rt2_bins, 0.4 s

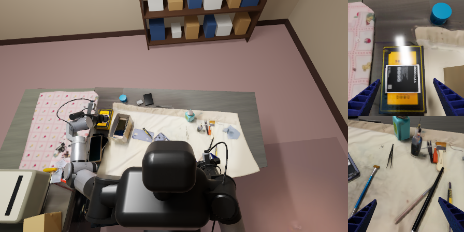R 235 -220 103, 79 13 -60, 18 -98 2, 103. L 516 474 97, 62 -4 -79, -5 -100 1, 91. Camera -27 -39 1243, 43 0 -90, 0 -100 0

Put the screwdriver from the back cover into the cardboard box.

0 128 128 128 128 128 128 0 123 121 146 128 128 128 28
